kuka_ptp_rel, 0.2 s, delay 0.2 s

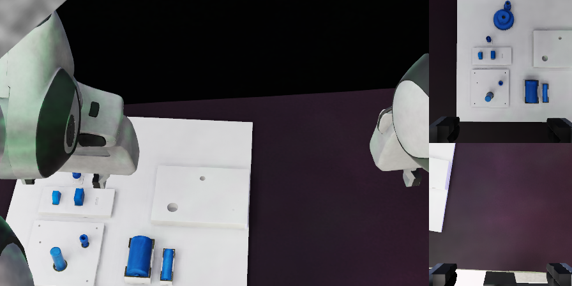R joints 0 -37 -1 -159 -1 119 45, 325 -255 303, -4 0 -100, -1 -100 0, 78. L joints -12 -7 6 -147 2 141 48, 439 200 217, 1 0 -100, -19 -98 0, 78. Camera -113 78 968, 61 -8 -79, -13 -99 0

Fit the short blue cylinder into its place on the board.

L: PTP_REL {A1 -0.34, A2 1.22, A3 -0.46, A4 0.29, A5 -0.11, A6 0.95, A7 -0.68}
